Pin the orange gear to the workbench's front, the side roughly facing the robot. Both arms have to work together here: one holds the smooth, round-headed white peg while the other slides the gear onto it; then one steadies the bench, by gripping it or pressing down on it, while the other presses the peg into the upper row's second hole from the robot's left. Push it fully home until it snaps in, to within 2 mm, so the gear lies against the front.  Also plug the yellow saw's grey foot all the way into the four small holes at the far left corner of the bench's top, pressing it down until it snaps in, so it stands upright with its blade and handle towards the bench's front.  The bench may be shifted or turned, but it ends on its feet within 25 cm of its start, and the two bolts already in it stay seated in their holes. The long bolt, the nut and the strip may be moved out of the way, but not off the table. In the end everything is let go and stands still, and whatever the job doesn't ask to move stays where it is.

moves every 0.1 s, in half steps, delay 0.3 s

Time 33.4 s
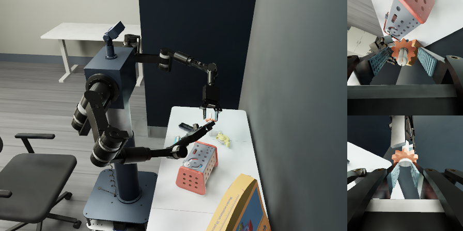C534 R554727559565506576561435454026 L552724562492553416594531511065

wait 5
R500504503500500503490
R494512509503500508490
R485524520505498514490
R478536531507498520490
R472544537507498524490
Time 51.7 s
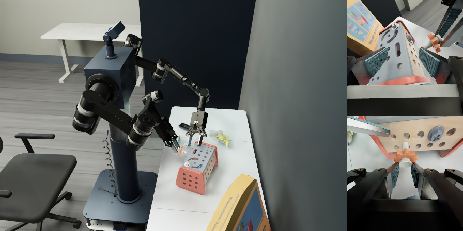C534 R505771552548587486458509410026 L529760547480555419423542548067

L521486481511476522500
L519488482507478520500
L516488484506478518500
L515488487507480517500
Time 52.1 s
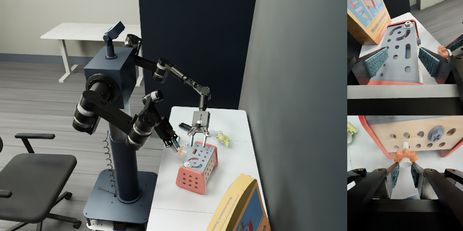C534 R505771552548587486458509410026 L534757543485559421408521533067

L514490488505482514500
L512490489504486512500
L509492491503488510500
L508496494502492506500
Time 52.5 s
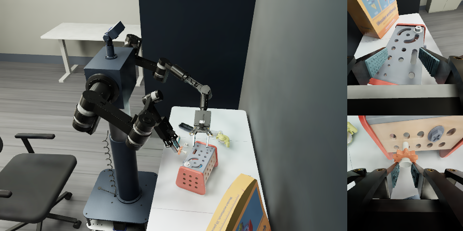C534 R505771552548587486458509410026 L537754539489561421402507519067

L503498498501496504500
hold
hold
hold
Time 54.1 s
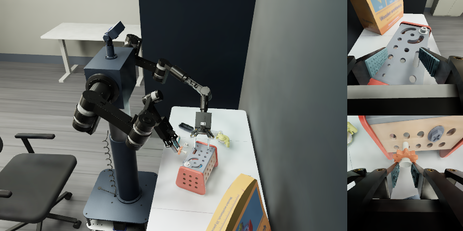C534 R505771552548587486458509410026 L539757538491562422401500511067

L500506500
L498506501
L500506500
L500504500
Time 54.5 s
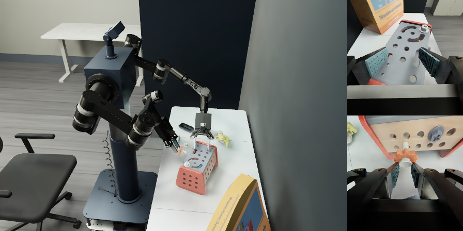C534 R505771552548587486458509410026 L539758538491562422401500511067

L500502500
L501504502
L502504503
L502504503
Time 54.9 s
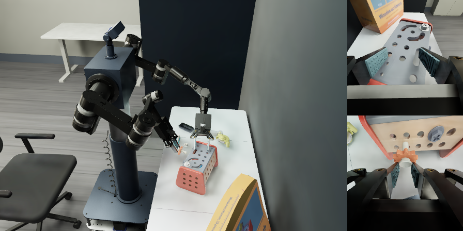C534 R505771552548587486458509410026 L539759538491562422401500511067

L500504503
L500504503
hold
L502504503
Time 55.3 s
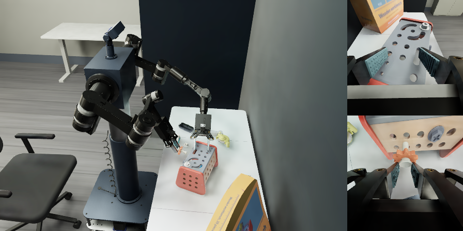C534 R505771552548587486458509410026 L538760538491561422401500511067

L501504502
hold
hold
hold
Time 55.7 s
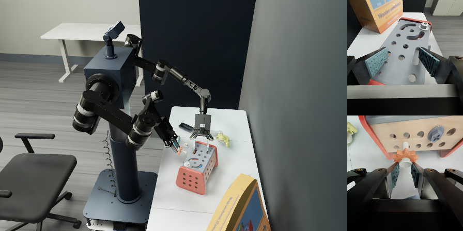C534 R505771552548587486458509410026 L538760538491561421401500512067

hold
L502502503
L501504504
L501506504
L501504504
hold
L501504502
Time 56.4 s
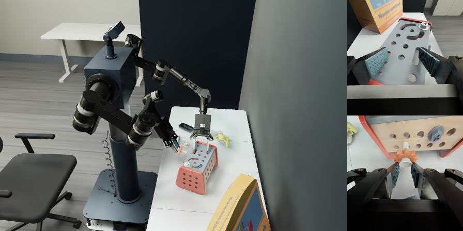C534 R505771552548587486458509410026 L538760538491561421401500512067

L501504502
hold
hold
L502502503
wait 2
R507498495 L501504502
R519498489
R522498487 L502502503
R511500492
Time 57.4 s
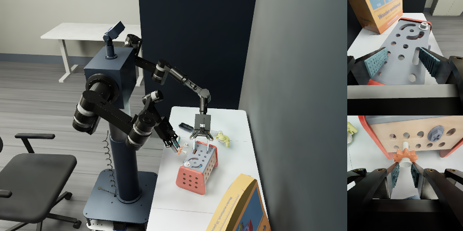C534 R505771552548587486458509410026 L538760538491561421401500512068

hold
hold
hold
hold
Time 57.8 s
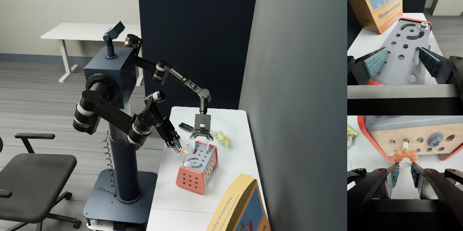C534 R508771550548587486458509410026 L538760538491561421401501512068

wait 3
L501504502
R502500499 L501504502
R502502496 L502502503
R508502494
R514502492 L501504502
R513502494
R509502496
R509502496
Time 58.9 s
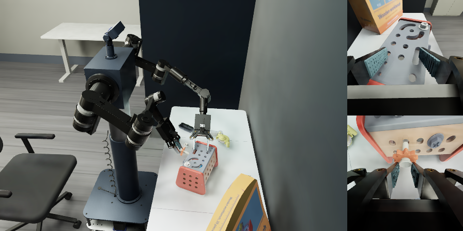C534 R509771550548587486458509410026 L538760538491561421401501512068

R511502495
R513502494
R514504492
R513504494
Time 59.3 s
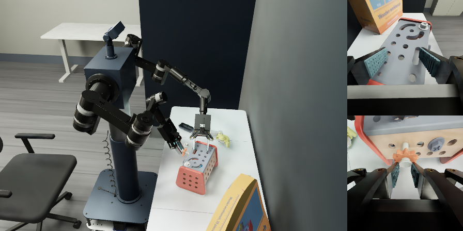C534 R512771549548587486458509410026 L538760538491561421401500512068

R511502495
R511502495 L502502503
R511502495
R509502496
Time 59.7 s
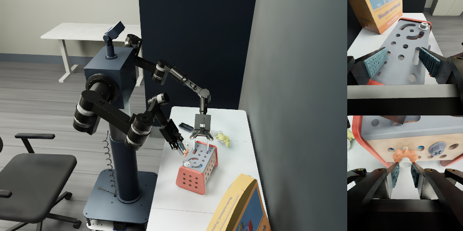C534 R514772548548587486458509410026 L538760538491561421401500512068

R508502497
R508502497 L501504502
R507500495
R505500497
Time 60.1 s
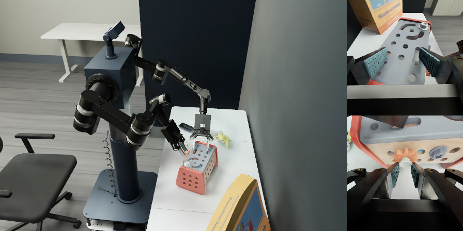C534 R516773547548587486458509410026 L538760538491561421401501512068

R506502498
R504500499
R503500498
R503500498
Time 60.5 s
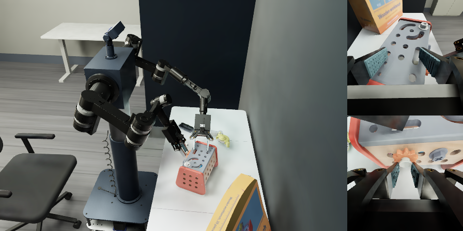C534 R517773546548587486458509410026 L538760538491561421401501512068

R505500497
R506500498 L502502503
R506500498
R505500497 L501504502
R505500497
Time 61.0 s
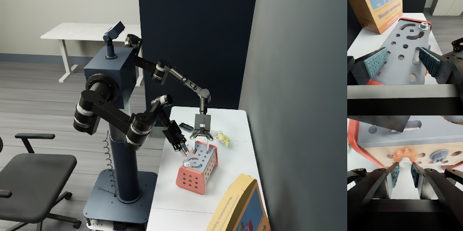C534 R518773546548587486458509410026 L538760538491561421401501512068

R506500498
R506500498
R506500498
R503500498
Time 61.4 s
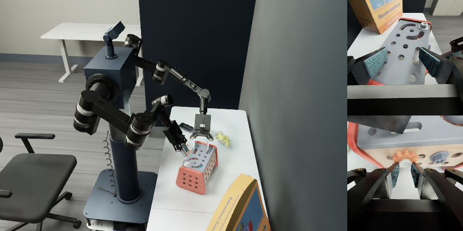C534 R519773545548587486458509410026 L538760538491561421401501512068

hold
R503500498
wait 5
R502500499500500500518
R502498499500500500518
R502500499500500500516
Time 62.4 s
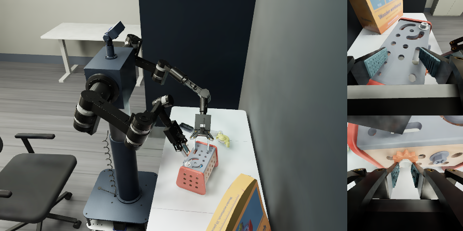C534 R519773545547587486458509410026 L538760538491561421401501512068

R502500499499500498505
hold
hold
hold
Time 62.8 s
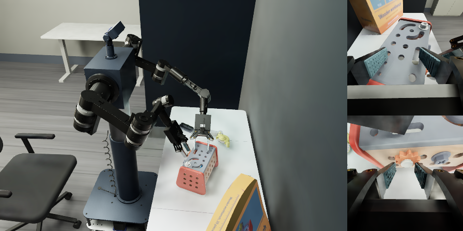C534 R520773546548587487458509410042 L538760538491561421401501512068

R496490501500500500506 L500498497
R490480503500500500506 L501492494
R490478503500500500505 L498492494
R492476503501500502516 L500490503
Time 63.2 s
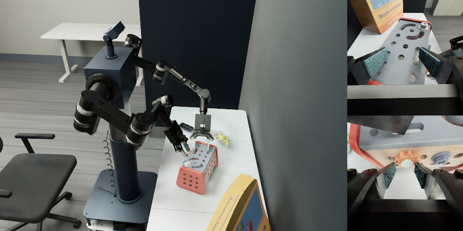C534 R520773546548587486458509410042 L538760538491561421401500512068

R492474503501500502515 L503490510
R494472502500500500511 L502490513
R494472502 L503490515
R495472503 L503490515
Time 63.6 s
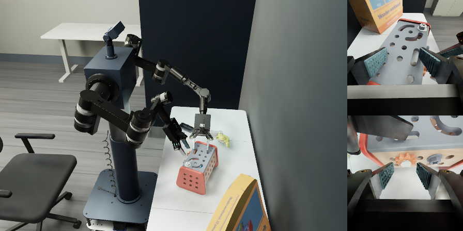C534 R518768546548587486458509409055 L538759538491561421401499511068

R495472503 L503490515
R494472502 L503490515
R495478503 L504492512
R495478503500500500523 L504490512500500500462
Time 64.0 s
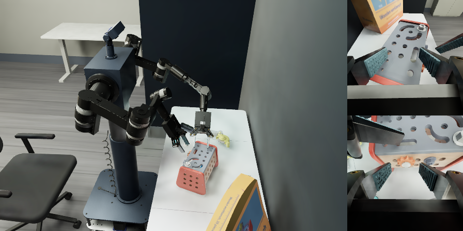C534 R517762546548587486458508409061 L538757541491561421401499511068

R494474502500500500523 L502488513500500500462
R494472502502500499518 L502488516500500500473
R495472503502500499505 L502488516500500500493
R494472502 L504490517500500500507
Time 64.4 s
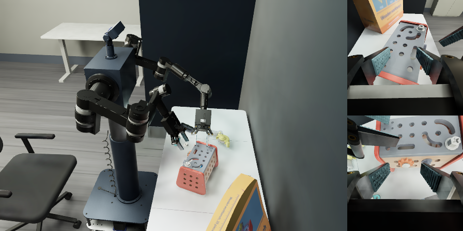C534 R516757546548587486458508410073 L539755544491561421401499511047

R494476502 L502490513
R495478503 L502490513
R495474503 L503490515
R494472502 L503488515
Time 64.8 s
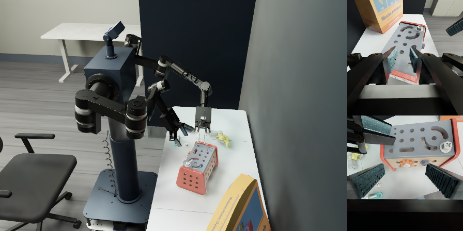C534 R515751547548586486459509409084 L539753547491561421401500511028

R494472502 L502488516
R494472502 L503488518
R495476503 L502490513
R497488502 L503490515500500500480
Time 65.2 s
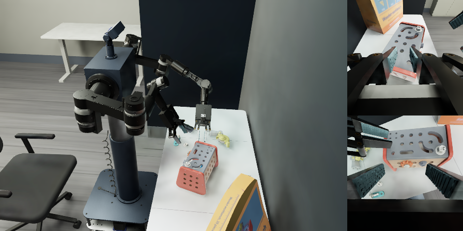C534 R514746547548586486458509410084 L540750550491561422401500511028

L503488515500500500480
L503488515500500500488
L503488515500500500507
L502490513500500500507
